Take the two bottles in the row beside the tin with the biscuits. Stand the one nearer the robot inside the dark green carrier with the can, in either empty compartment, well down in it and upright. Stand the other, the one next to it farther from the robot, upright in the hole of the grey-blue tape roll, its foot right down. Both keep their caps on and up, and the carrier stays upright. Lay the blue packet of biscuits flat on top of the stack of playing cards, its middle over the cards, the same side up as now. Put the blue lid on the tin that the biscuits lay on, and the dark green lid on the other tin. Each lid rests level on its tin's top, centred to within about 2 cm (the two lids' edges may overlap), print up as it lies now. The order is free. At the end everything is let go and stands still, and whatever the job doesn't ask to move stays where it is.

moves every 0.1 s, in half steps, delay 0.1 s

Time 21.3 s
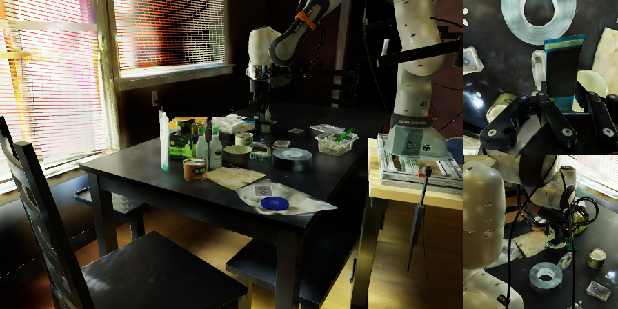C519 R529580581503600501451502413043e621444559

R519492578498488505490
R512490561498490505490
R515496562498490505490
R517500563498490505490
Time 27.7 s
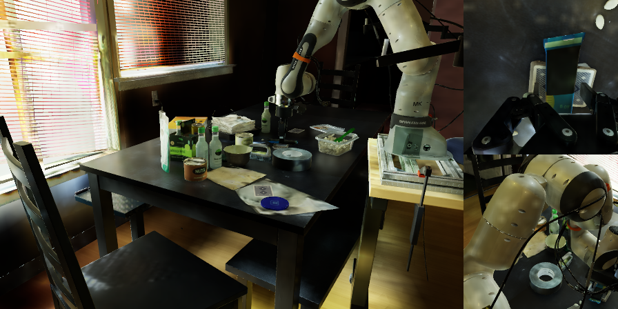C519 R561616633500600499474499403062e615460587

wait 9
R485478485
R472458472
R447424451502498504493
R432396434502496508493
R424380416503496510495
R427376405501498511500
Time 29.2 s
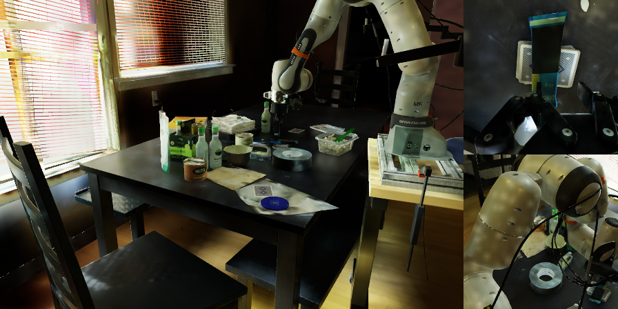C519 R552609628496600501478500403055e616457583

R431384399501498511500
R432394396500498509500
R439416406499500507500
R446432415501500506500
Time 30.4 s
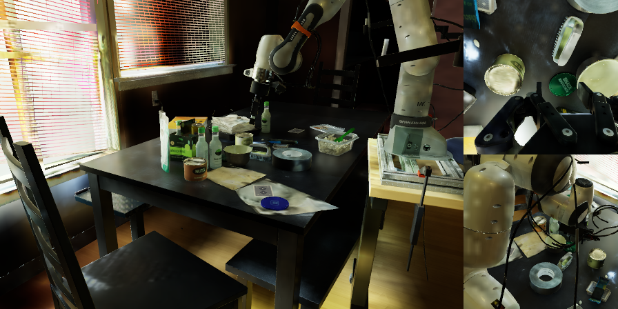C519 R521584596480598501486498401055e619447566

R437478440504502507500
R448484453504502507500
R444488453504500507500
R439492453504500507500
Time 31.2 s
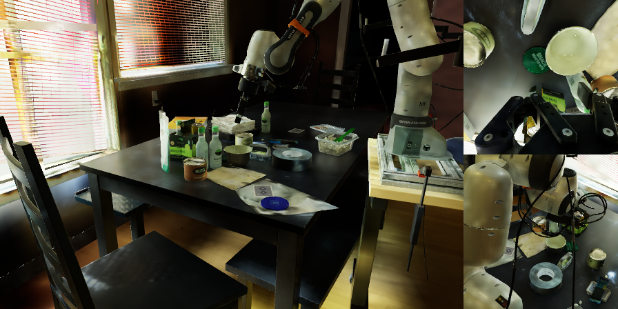C519 R506579580472596501490498401055e615448561

R429492451504500507500
R438494460505500506500
R444496466505502504500
R452498473505502504500
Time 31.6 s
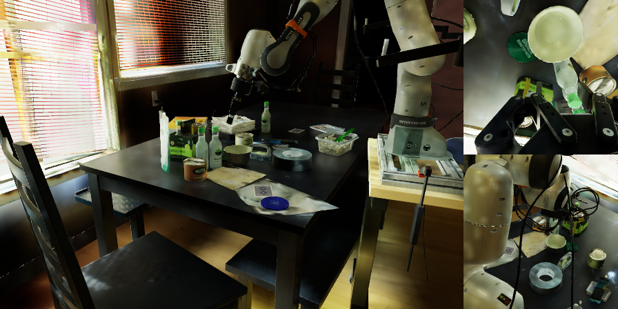C519 R497577571469595501492498400055e612450559

R456498476505502504500
R460498480505502502500
R465498485505502502500
R471498488505504502500
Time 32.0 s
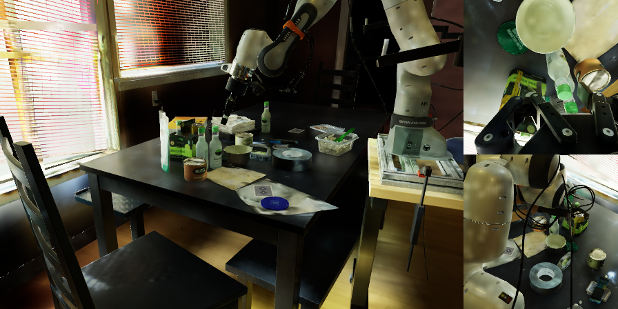C519 R492577567467594500493498400055e609452558

R475500491
R477500492
R477498492
R477498492
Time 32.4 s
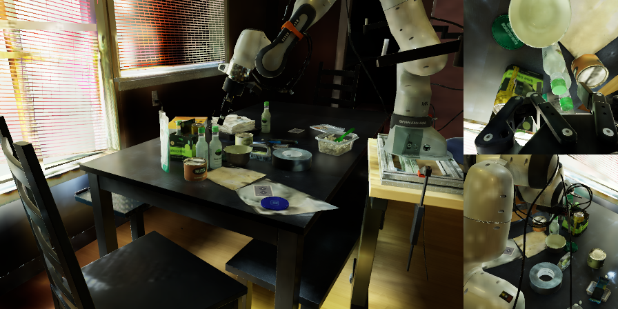C519 R489576565466594501492498400055e608453556

R484498495
R488500499
R495502503
R496502505
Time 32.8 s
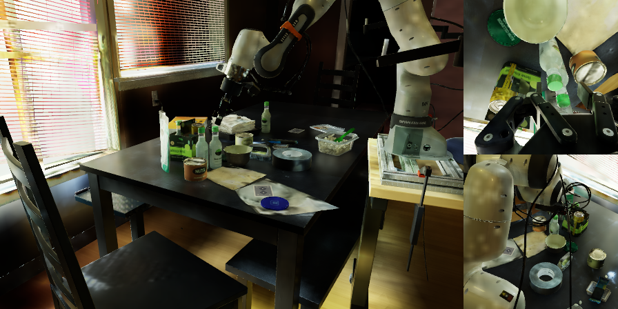C519 R487576563465594501492498400055e607454556

R496500505
R496500505
hold
hold
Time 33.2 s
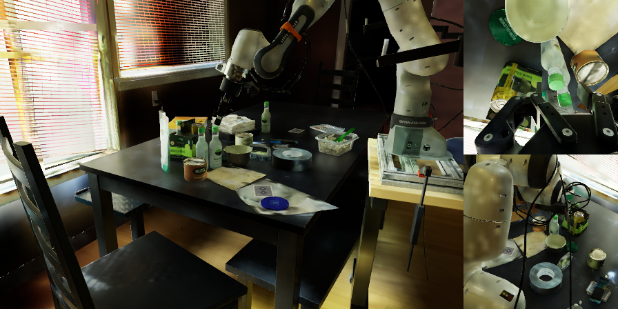C519 R487576564466594502492499400055e607454556

hold
hold
hold
hold
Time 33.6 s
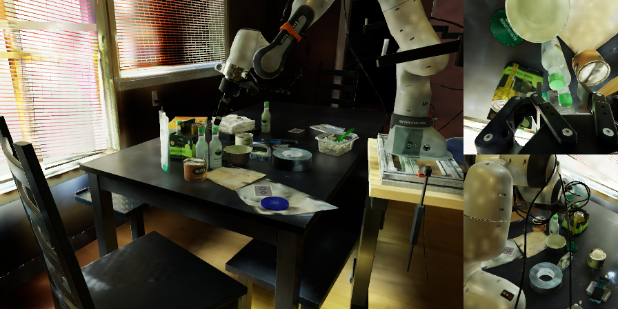C519 R487576564467594503491500400055e606455555

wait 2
R497514499
R494524501
R489530501
R486532503
R484526504
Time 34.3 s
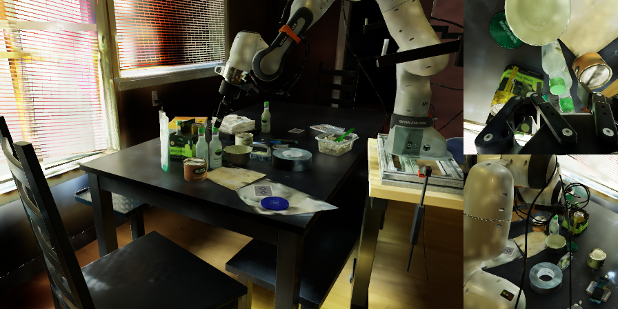C519 R487579564468595503491500400055e605456555

R483522502
R481518503
R481518503501498506500
R481518503501498506500
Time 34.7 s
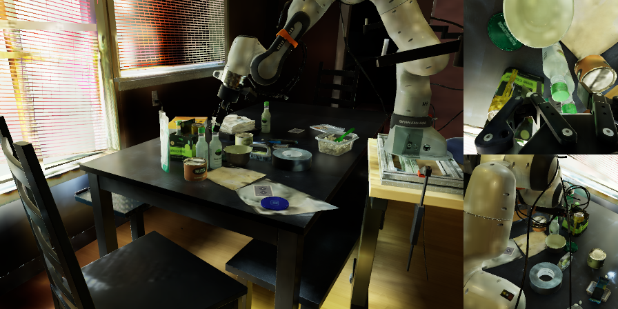C519 R486583564469595503490500400055e602458556

R485512501501498506500
R487506500
R489500501
R489498501
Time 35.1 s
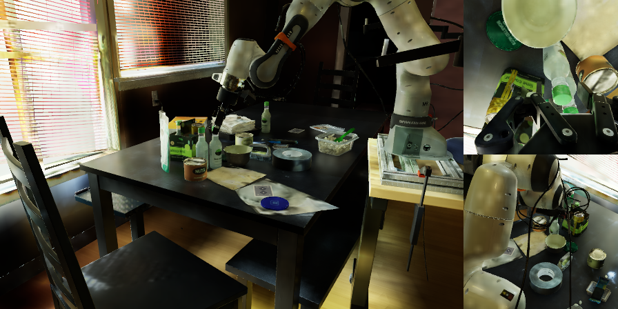C519 R485585565469595503491500400055e601460556

R491498500
R494500501500498504460
R497500499499498503460
R500500500500498500460
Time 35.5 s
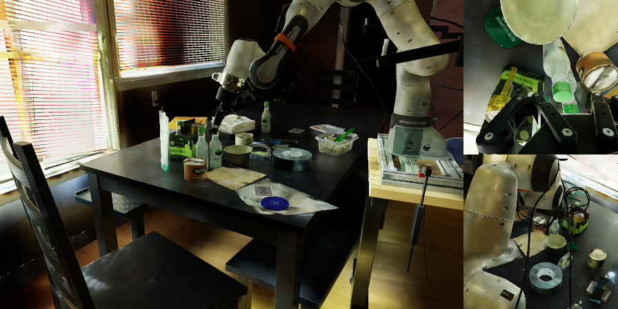C519 R484585565467594503491500400047e601460556

R502500499500498500460
R503500501500498500468
R503500501500498500474
R503500501500500500474
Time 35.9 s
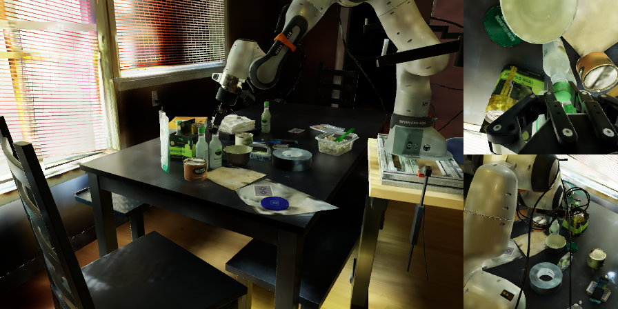C519 R483585565466594503491500400026e601460556

R503500501500500500474
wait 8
R498474514
R496448527
R490408546
R486370559
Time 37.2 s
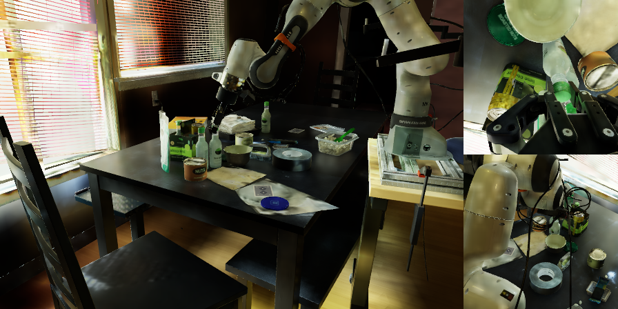C519 R483583567466594504491501400026e602459556

R478344557
R471332547
R461332525
R450338508495498498490
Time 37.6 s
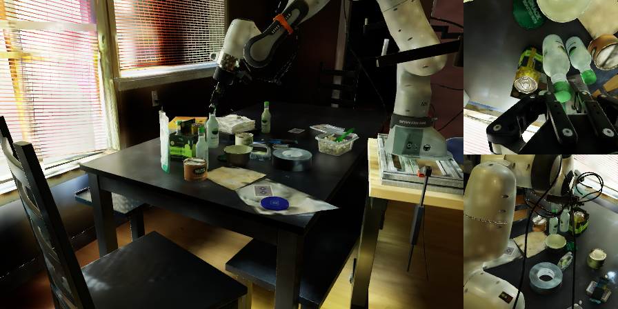C519 R480564577465594506491503400026e607454558

R435346491495498498490
R424354484494498497490
R425402490494500497490
R428448497495500498490
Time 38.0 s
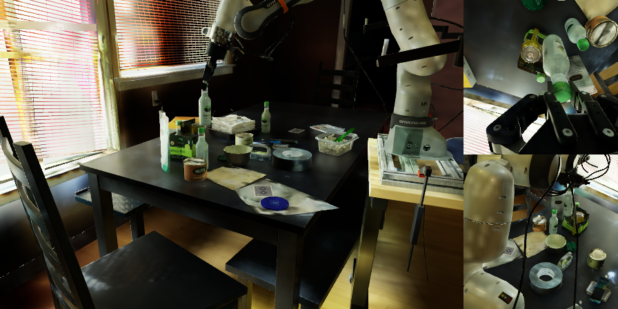C519 R472543578465594505491502400026e609453558

R436490502
R444512505
R452510503
R459502504
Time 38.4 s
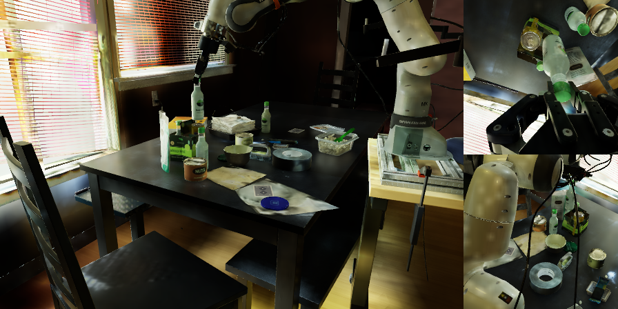C519 R465540579465594505491502400026e605457559

R463492503
R468488503
R470488502
R472488503
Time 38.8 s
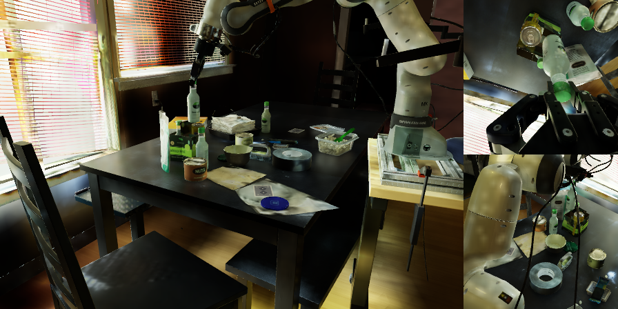C519 R462542580465594505491502400026e601460560

R478488500
R482488500
R487486498
R490486498
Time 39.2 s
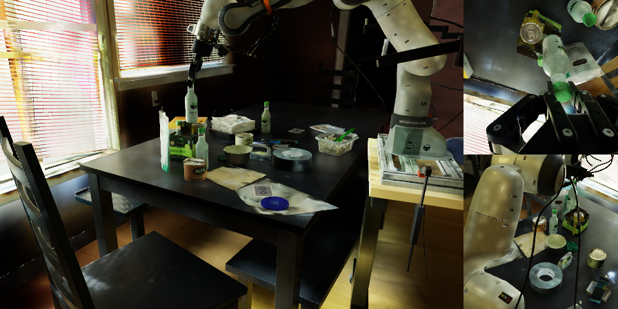C519 R460543581465594505491502400026e600462560

R492484497
R492484497
R492486497
R494492497
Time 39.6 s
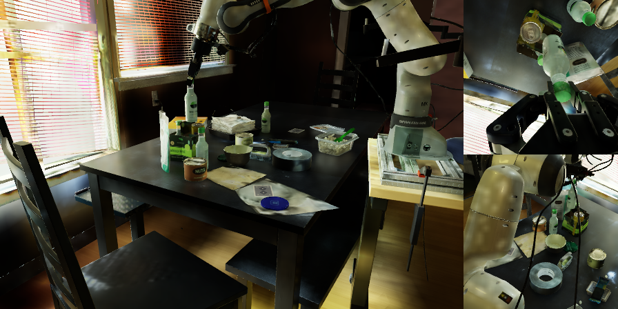C519 R459541581466594504491501400026e599463560

R495498498
hold
hold
hold
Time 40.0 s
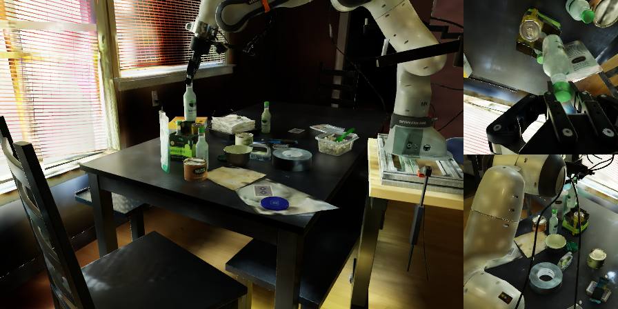C519 R458541581466594503491500400026e598464561

hold
hold
hold
hold
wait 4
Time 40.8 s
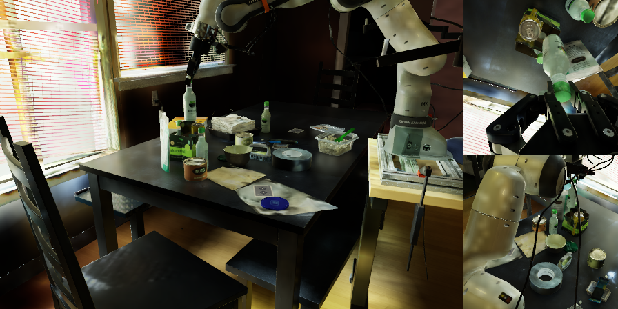C519 R458541581466594503491500400026e598464561

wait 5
R499516498
R495534498
R492550502
R490560503
R487558505
R488542507
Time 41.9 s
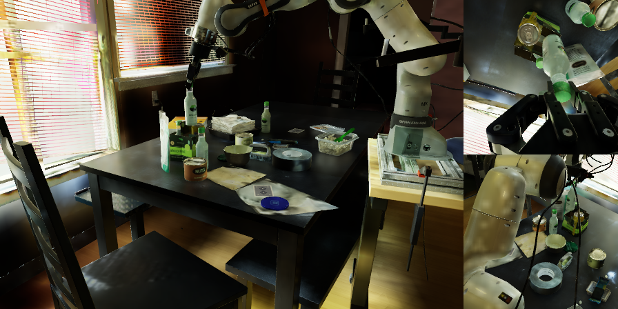C519 R459546580468595503491500400026e597465561

R489534508
R489528508
R491526509
R490528507
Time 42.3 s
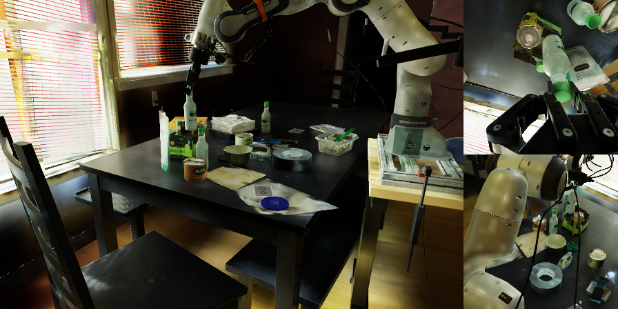C519 R458551581468595502491500400026e596467561

R493528508
R492530506
R492526506
R492520506
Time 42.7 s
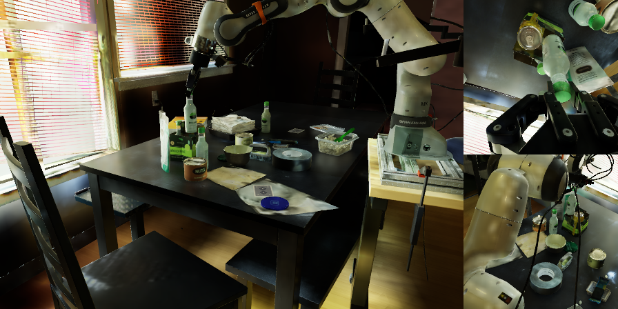C519 R458553582468595502491500400026e595468562

R491514505
R493510504
R493508504
R495510503
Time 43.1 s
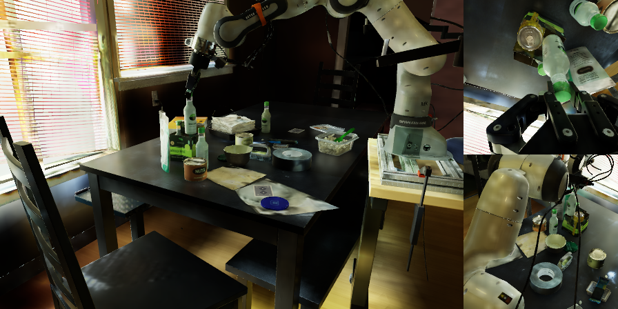C519 R458554582467594503491500400026e595468562

R497508504
R499504503
hold
hold
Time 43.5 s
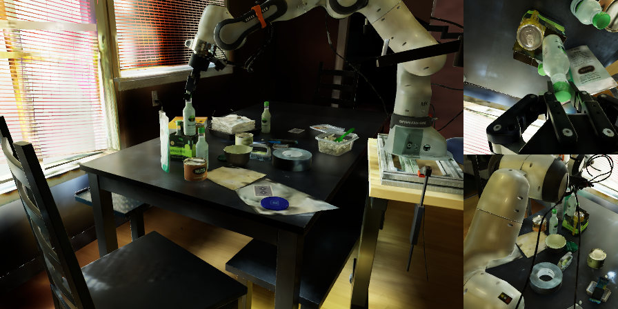C519 R457556582466594503491500400026e595469562

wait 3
R497506499
R494516501
R494526501
R494536501
R491556500
R493574499
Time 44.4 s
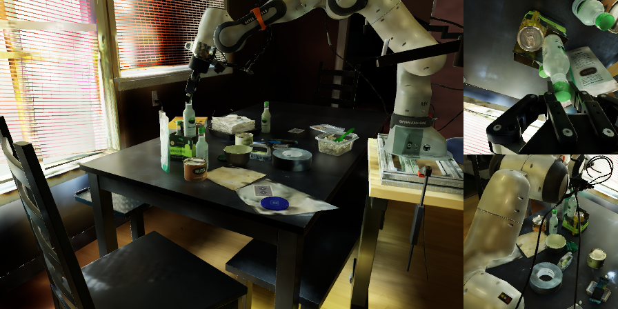C519 R457559583466594503491500400026e594470562

R495588498
R495590498
R495582498
R495554498
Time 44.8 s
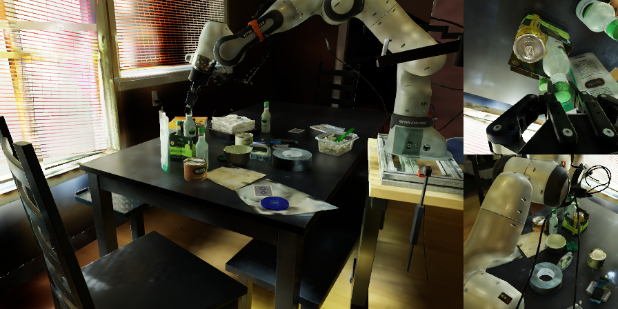C519 R457571583466594503491500400026e591475563

R497542499
R497532499
R499530498
R499530498
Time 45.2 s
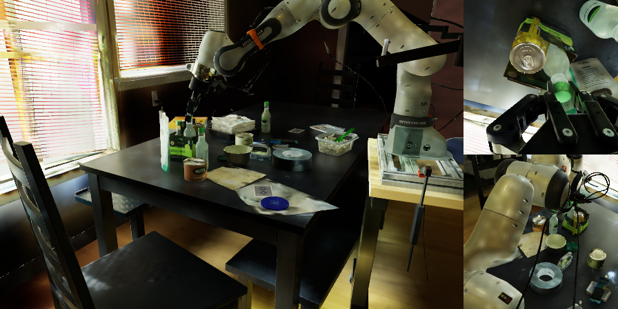C519 R457578583466594503491500400026e589478563

R499530498
R499526498
R499524498
R500524496
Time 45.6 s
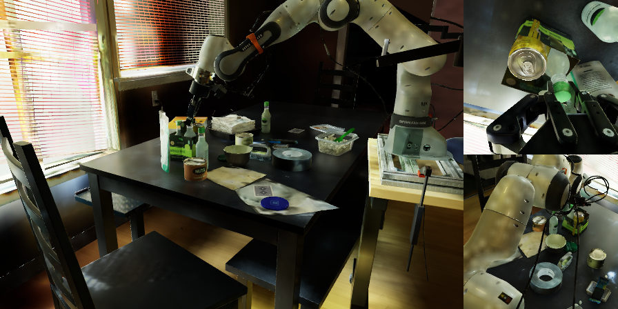C519 R457581583466594503491500400026e589479563

R500522496
R500518496
R499512498
R499506498
